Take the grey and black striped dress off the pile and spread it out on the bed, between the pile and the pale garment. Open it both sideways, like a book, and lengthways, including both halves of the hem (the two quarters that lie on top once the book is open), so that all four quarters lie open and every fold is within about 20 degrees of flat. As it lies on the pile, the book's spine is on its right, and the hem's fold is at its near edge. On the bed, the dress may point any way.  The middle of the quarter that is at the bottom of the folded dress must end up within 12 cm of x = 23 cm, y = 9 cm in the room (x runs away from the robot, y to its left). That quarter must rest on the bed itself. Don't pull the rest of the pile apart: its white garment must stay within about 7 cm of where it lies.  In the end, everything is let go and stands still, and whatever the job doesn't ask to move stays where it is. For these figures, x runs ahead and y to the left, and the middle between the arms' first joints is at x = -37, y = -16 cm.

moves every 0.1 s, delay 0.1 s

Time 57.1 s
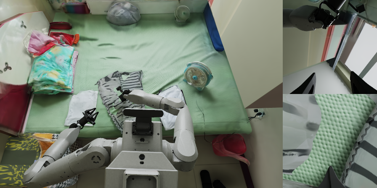C563 R457863424472591530572499569000e566783362 L413815371574481564440524576049e357769245

R509515488
R509515489
R509515489
R508516489
R500500500500500500500
hold
R501502499
R502503499
R502503499
R502503499
R502503499
R502502499
R501502499
R501502498
R501502499
R501502499
R503501496
R506502493
R509504490
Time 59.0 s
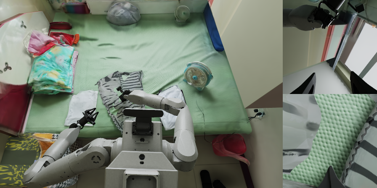C563 R458864423471591531572499569000e567783362 L413815371574481564440524576049e357769245

R512506489
R512507488
R510507488
R509507490
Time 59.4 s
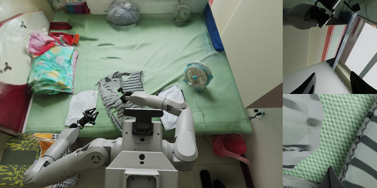C563 R460864420470590531572500569000e571784361 L413815371574481564440524576049e357769245

R509508490
R510509489
R510509489
R510510490
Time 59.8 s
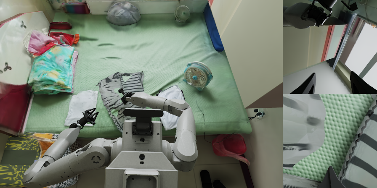C563 R461864419470590531572500569000e573784360 L413815371574481564440524576049e357769245

R510512490
R509511491
R508511492
R507511492
